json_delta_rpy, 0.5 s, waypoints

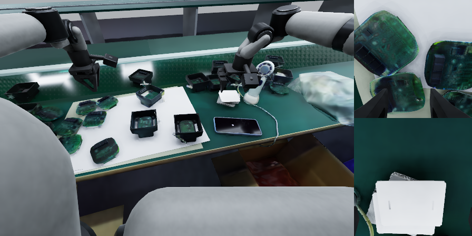R 531 -156 95, 0 -1 -100, -1 100 -1, 89. L 523 373 119, 0 0 -100, -98 -18 0, 34. Base. Camera 63 62 418, 70 1 -72, 0 -100 -1

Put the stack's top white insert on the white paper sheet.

{"right": {"position": {"x": 5.4, "y": -5.1, "z": -6.3}, "grip": 1.00}, "left": {"grip": 0.38}, "base": {"forward": -0.2, "left": 0.1, "turn_left": 0.0}}
